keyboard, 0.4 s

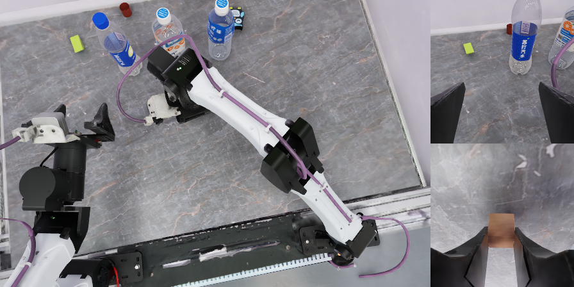R -27 718 241, -1 100 2, -34 -2 94, 27. L -289 567 185, -4 2 100, 100 1 4, 84. Camera 753, 0 98 19, 100 0 0

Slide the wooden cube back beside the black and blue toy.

R> a12 f11 w12 i1 q14 x27
